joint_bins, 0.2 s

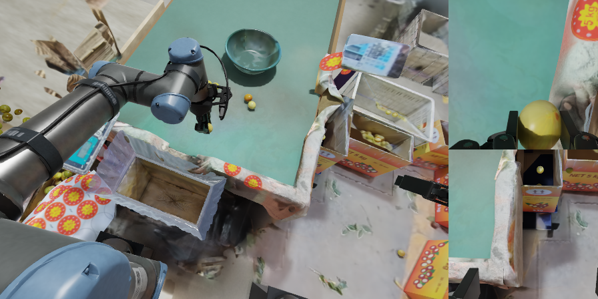R joints -73 -54 -111 -76 82 16, 377 -367 826, 49 1 -87, -3 -100 -2, 87. L joints -88 -96 -107 -69 78 83, 504 140 569, -3 -21 -98, -99 -15 6, 33. Camera 146 36 1240, 40 3 -91, 28 -95 9

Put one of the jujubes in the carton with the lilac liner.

128 128 128 128 128 128 255 129 165 86 133 144 119 1
